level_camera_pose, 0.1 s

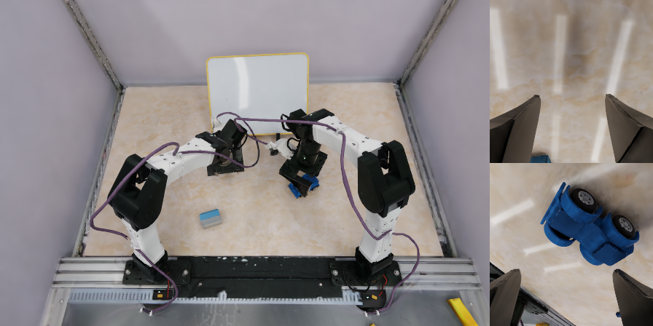R 170 890 433, -13 98 -16, 51 21 83, 94. L -93 909 492, -1 91 42, 99 -4 10, 64. Camera 960, -3 87 50, 100 4 0
R543722358487598484551521583094 L477727373499591542599496510064

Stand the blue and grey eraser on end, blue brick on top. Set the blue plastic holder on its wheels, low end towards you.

R542717361486599494573514567095 L473725364500597525599496515071
